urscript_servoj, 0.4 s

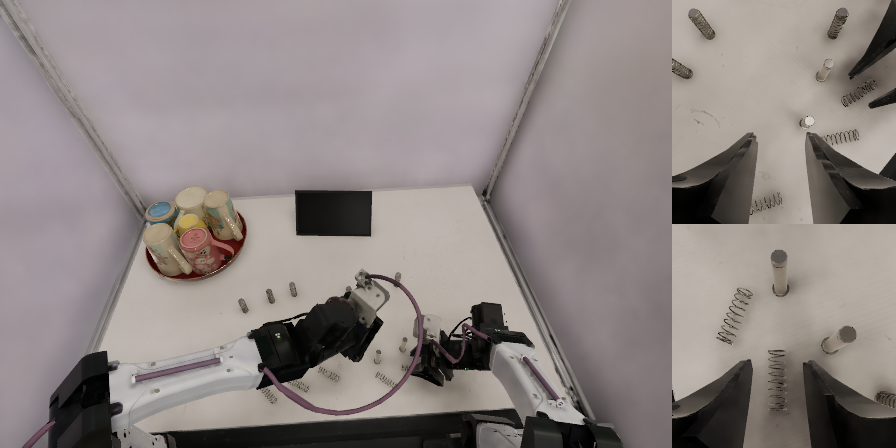R joints -11 63 25 -42 -59 -77, 179 -210 56, 26 82 -50, 95 -31 -1, 39. L joints -67 92 67 -8 -15 -9, 213 -100 162, 54 -63 -56, -76 -65 0, 36. Camera -105 -46 859, 66 -1 -75, -5 -100 -3
servoj([-0.1883, 1.1005, 0.4418, -0.7362, -1.0233, -1.3428]) # right
rq_move(142) # right
servoj([-1.1756, 1.6086, 1.1727, -0.1312, -0.2652, -0.1545]) # left
rq_move(148) # left

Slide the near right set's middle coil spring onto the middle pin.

servoj([-0.1676, 1.2015, 0.3494, -0.5332, -1.0179, -1.3240]) # right
rq_move(144) # right
rq_move(147) # left
